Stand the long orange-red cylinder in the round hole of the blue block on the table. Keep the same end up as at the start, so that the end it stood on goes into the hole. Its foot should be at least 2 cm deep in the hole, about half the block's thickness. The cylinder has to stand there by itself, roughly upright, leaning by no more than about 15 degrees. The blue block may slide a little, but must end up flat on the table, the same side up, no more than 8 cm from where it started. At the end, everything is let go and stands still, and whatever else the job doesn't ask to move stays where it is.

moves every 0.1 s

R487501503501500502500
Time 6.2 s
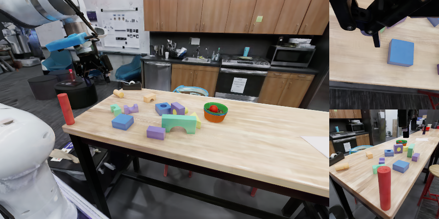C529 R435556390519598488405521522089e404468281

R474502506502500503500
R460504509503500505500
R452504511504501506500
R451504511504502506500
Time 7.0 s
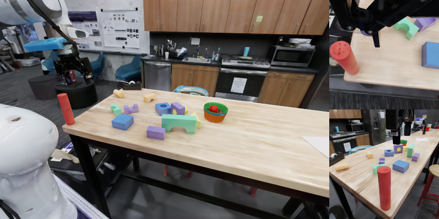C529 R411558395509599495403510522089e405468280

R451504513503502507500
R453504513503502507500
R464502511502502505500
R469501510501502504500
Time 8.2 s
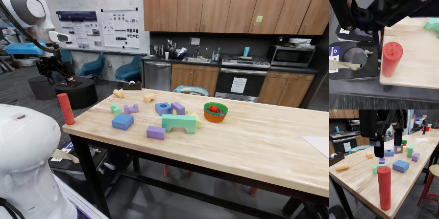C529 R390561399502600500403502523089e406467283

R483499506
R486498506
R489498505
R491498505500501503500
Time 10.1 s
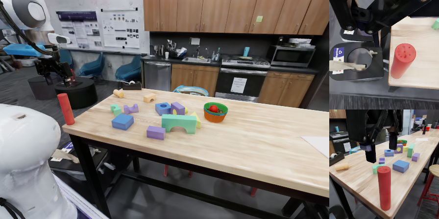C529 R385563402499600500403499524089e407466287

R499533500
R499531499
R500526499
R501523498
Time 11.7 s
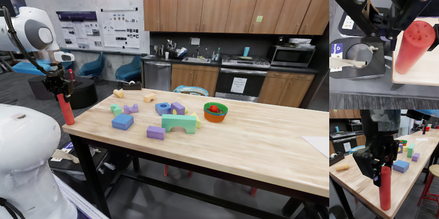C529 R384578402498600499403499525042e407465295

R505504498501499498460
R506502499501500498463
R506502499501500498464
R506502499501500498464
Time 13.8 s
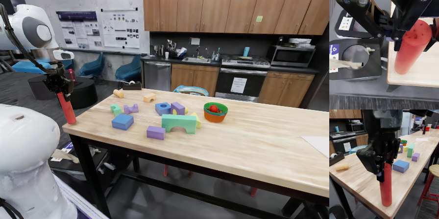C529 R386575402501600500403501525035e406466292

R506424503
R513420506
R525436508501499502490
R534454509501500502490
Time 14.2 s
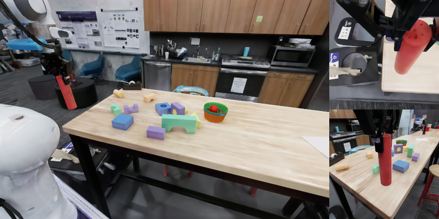C529 R390558403503600502404502527035e406467285

R535470509
R537481509500500502490
R538486510500500502490
R536488510500500501490
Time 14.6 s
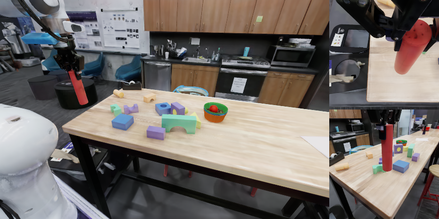C529 R405553406503600504405502531035e406467285

R537489511501500501490
R538491513502501501490
R536492514503500502490
R538493515503501502490
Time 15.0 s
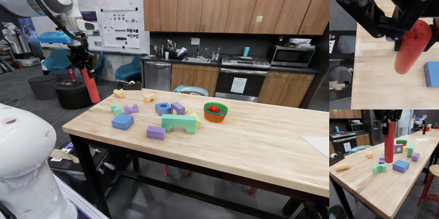C529 R416551408505600505406503535035e406467286

R539495516503501502490
R537496515
R539497516502500502490
R540496517502500502490
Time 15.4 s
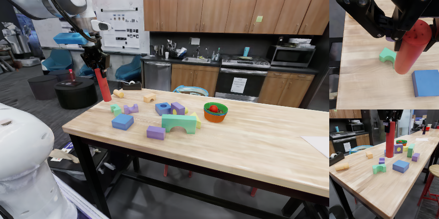C529 R431551411506599508408502539035e407466288

R538496518502500501490
R539495519503501501490
R541494521503501501490
R539493520503501502490
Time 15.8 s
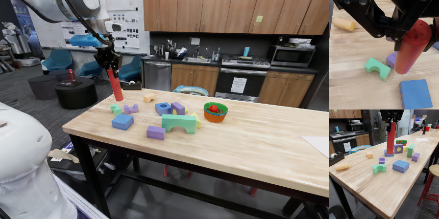C529 R442552413508599511409502542035e408465291

R541493521502501502490
R543493522502501502490
R541494522502500501490
R542494522503500501490
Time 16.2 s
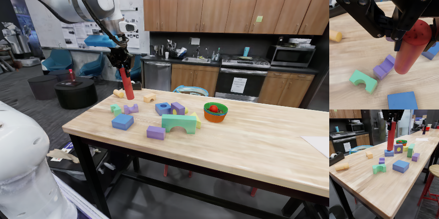C529 R456552416509599513411502546035e411464296

R544495522503501501490
R542495522
R544495522502501501490
R546495523502501501490
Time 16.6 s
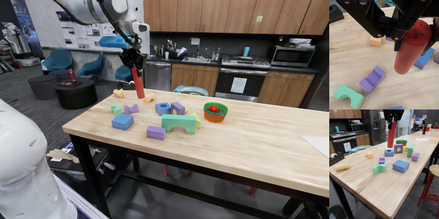C529 R469552419510598516413501550035e415464301

R544496523503501501490
R545499523503501501490
R545502522503501501490
R542504521
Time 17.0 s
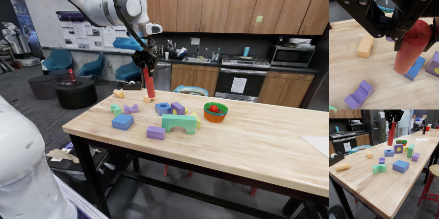C529 R482553422511598519415500553035e419464307

R531502519501500501490
R525504518
R521505517
R520506516
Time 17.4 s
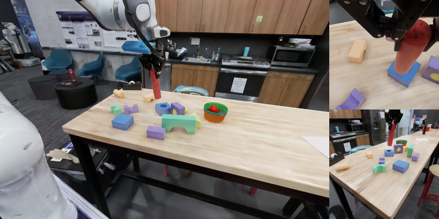C529 R488556425511598519416499555035e423464311

R519506515
R518504514
R516503513
R514502512501498500490
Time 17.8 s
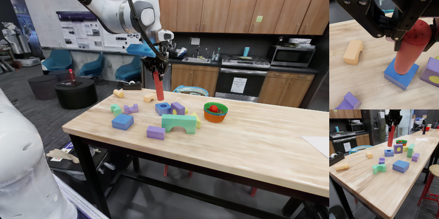C529 R492558426511598519416499555035e425465314

R513501512
R513501512
R512501511
R510499510
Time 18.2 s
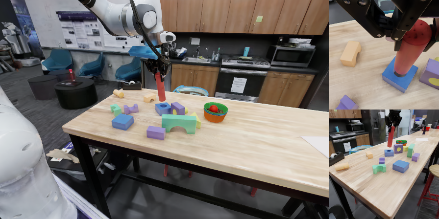C529 R494560427512597520417499555035e426465315

R509498510
R507496509
R506496509
R506496509
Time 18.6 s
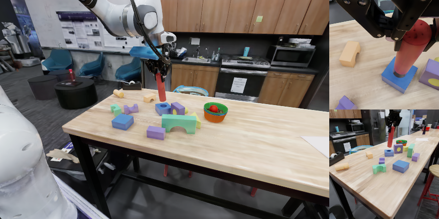C529 R495560427512597520417499555035e427465316

R506496509
R505497508
R502498506
R499500503
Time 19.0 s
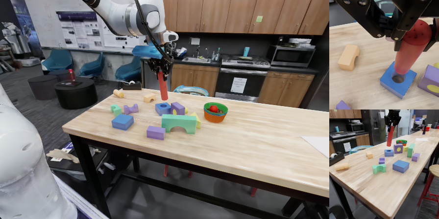C529 R497559429512597520416499554035e428466317

R496500501
R496499499
R497499499
R498499498
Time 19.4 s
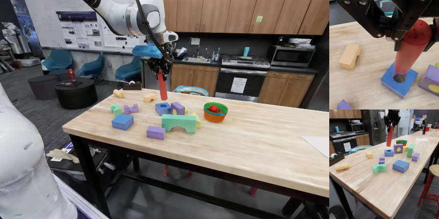C529 R496559429511597520415499553035e428466318

R498499498
R498499499
R498499499
R498499499
R498499499
R499499499
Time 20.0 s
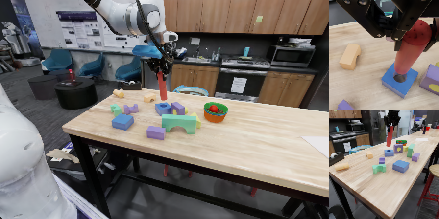C529 R496559429511597520416499554035e428466318

R499499499
R499499499
R499499498
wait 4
R499502499
R499502499
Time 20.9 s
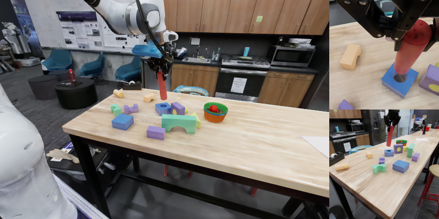C529 R496559429511597520415499553035e428466318

hold
hold
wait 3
R501503501
R501507502
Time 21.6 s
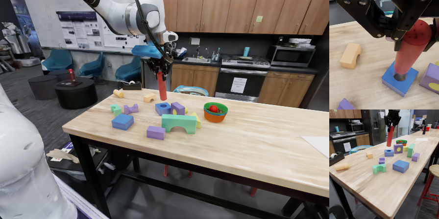C529 R496559429511597520415499553035e428466318

R501513502
R502518504
R503516504
R504517506
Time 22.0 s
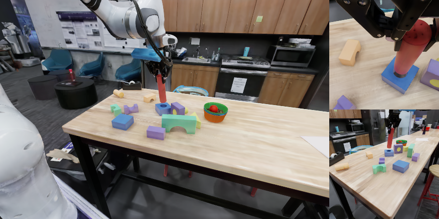C529 R495563428511598519416499553035e428466318

R504517507
R505517508
R504514508
R504513507
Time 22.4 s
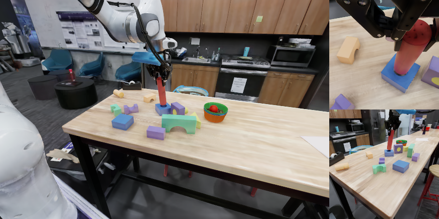C529 R495566428511598519416499554035e429466319

R503512505
R502511504
R502511504
R502510504
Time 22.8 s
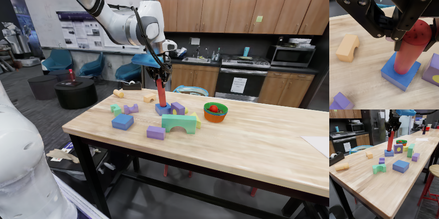C529 R495568427511598519416499554035e429466319

R502509504
R502507504
R502506505
R503504505
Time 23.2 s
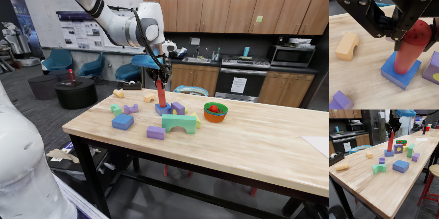C529 R495569427511598519416499554035e429466319

R503504506
R503504506
R503504506
R503504505
R502504504
R501503503
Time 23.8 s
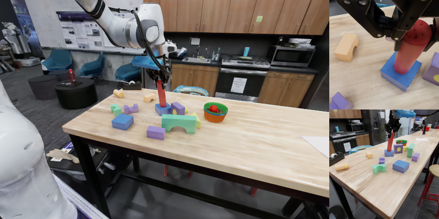C529 R495570428511597520416499554035e430466320

R501501503
R501499502
R501497502
R501497501
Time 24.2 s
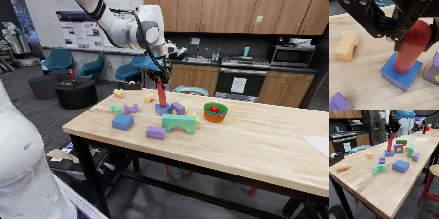C529 R495570428511597520415498553035e430466320

R501497501
hold
hold
hold
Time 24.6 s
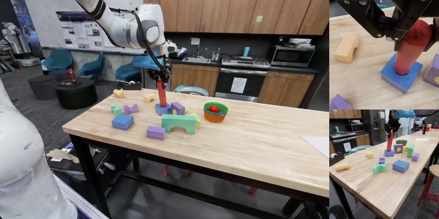C529 R496570429511597521415498553035e430466320

hold
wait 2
R499501497
R499502496
R499503496
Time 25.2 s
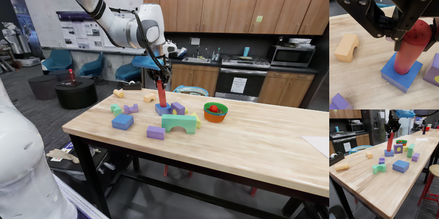C529 R496570428511597520415498553035e430466320

R498505495
R498508495
R498510495
R499512496
R500512498499500500490
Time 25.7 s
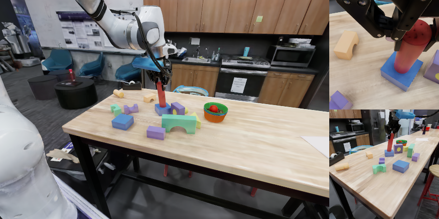C529 R495572428510598519415498553035e430467321

R502511500498500501490
R503510503497500502490
R505508505496500502490
R506507507495500503490
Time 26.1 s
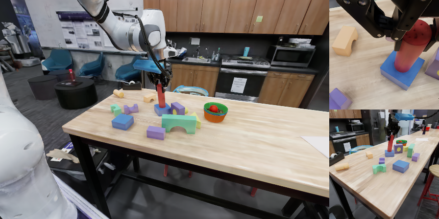C529 R495575428508598516415498553035e432467324

R507507508494500503490
R507507508494500503490
R506505506496500502490
R507505506496500502490
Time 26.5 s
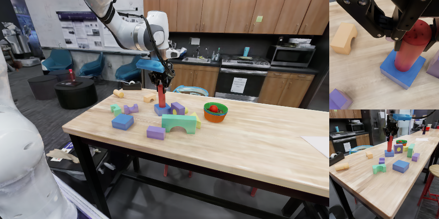C529 R496577430505599511415498553035e435469328

R507505506495500502490
R507505506494500502490
R507504506496500502490
R507505506496500501490
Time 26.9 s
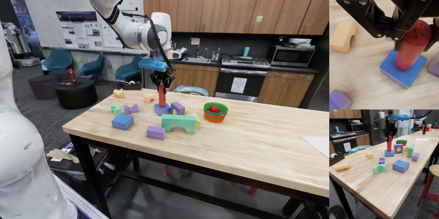C529 R497578431502600507415498553035e437471331

R507506506496500501490
R507505505496500501490
R506506503497500500490
R505507502
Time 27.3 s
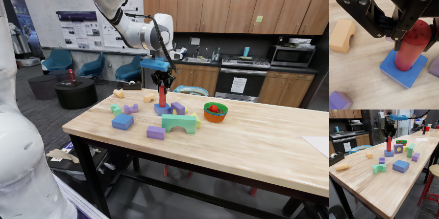C529 R498579433499600504416497553035e439472334

R505507501
R504507500
R504507500
R504507500
R504507500
R504507500
R504506500
R504506500
R504506500499500499540
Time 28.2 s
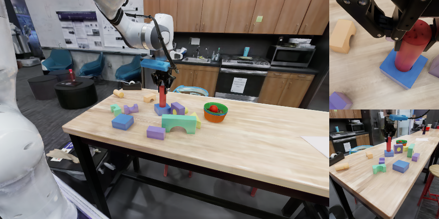C529 R498579433499600504416497553035e439473334

R504505499499500499540
R504505499499500499540
R504502500499500499540
R504494501500501499534
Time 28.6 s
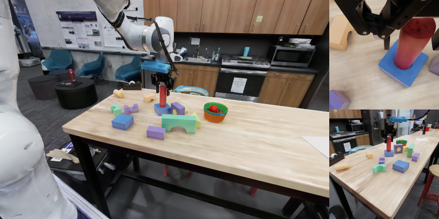C529 R498582433499600502415498553069e440473335

R503488501501501499525
R502476500500501499515
R500467498500501499505
R498454496
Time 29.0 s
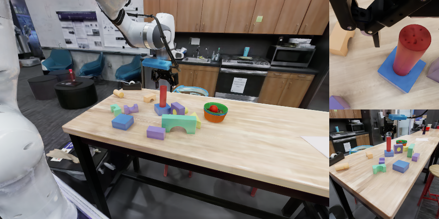C529 R500577434500600503415498553089e440473335

R497444494
R495441492
R495443492
R495460492
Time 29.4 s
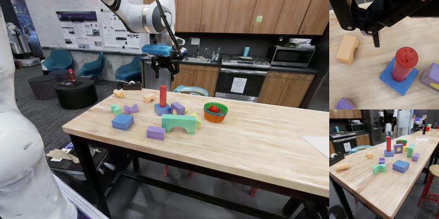C529 R500562435501600503415499553089e438472332

R495477492
R495490493
R495496493
R496496493
